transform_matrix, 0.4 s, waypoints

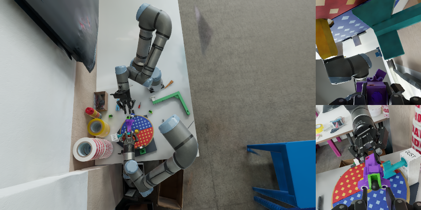R 303 -90 255, 26 79 -56, 87 -45 -22, 31. L 346 20 208, -34 -93 -18, 87 -38 32, 27. Camera 219 244 1429, -11 -24 -96, -91 42 0
right matrix: 0.425 0.867 0.262 0.303 0.423 -0.445 0.789 -0.090 0.800 -0.224 -0.556 0.255; gripper: 0.031
left matrix: 0.366 0.868 -0.335 0.346 0.044 -0.376 -0.926 0.020 -0.930 0.324 -0.176 0.208; gripper: 0.027

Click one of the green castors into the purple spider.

right matrix: 0.423 0.868 0.261 0.302 0.425 -0.444 0.789 -0.091 0.800 -0.223 -0.557 0.257
left matrix: 0.367 0.868 -0.335 0.347 0.044 -0.376 -0.926 0.020 -0.929 0.325 -0.176 0.208; gripper: 0.000
